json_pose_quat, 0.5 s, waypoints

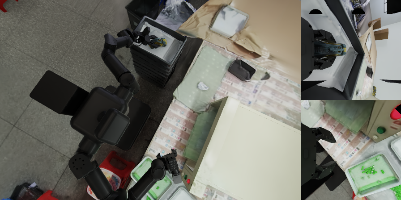R 413 -26 151, -10 10 -99, -69 -73 -1, 85. L -86 778 46, 63 52 -58, 64 -77 1, 59. Camera 228 74 1249, -9 16 -98, 87 50 0
{"right": {"position": [0.413, -0.026, 0.151], "rotation": [0.029, -0.927, 0.368, 0.065], "gripper": 0.085}, "left": {"position": [-0.086, 0.778, 0.046], "rotation": [0.154, -0.835, -0.303, -0.434], "gripper": 0.059}}

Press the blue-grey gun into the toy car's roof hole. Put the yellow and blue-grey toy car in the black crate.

{"right": {"rotation": [0.029, -0.927, 0.368, 0.064], "gripper": 0.086}, "left": {"position": [-0.085, 0.779, 0.042], "rotation": [0.154, -0.838, -0.303, -0.428], "gripper": 0.080}}
